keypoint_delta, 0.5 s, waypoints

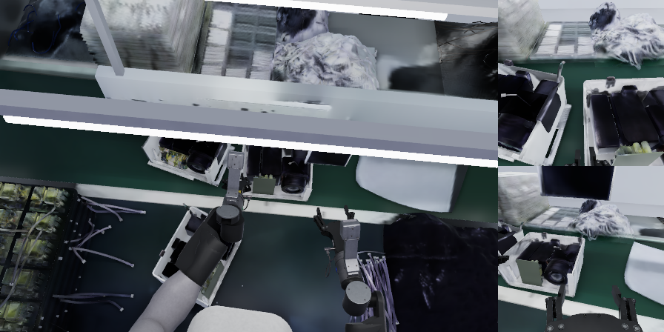R 259 1102 402, -9 28 96, 100 -1 9, 70. L -8 1182 545, 8 62 78, 100 -1 -10, 13. Camera 1291, 2 90 44, 100 -2 0

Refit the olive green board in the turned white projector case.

R479485532483557461458526498 L495481477512500498492501501
